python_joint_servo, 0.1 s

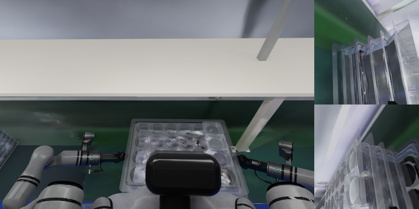R joints -17 91 -60 -86 -72 -96 172, 246 -281 179, 49 75 -46, -8 -48 -87, 0. L joints 7 -78 94 93 59 73 -170, 253 162 174, 23 -87 -44, -8 -47 88, 0. Camera -51 31 838, 69 1 -72, 1 -100 -1
right.servo_j([-0.298, 1.587, -1.053, -1.496, -1.248, -1.676, 3.001])
right.gripper.move(0.000)
left.servo_j([0.118, -1.363, 1.649, 1.628, 1.028, 1.279, -2.971])
left.gripper.move(0.000)

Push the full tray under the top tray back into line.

right.servo_j([-0.294, 1.599, -1.059, -1.493, -1.236, -1.686, 2.990])
left.servo_j([0.124, -1.368, 1.644, 1.624, 1.011, 1.299, -2.955])
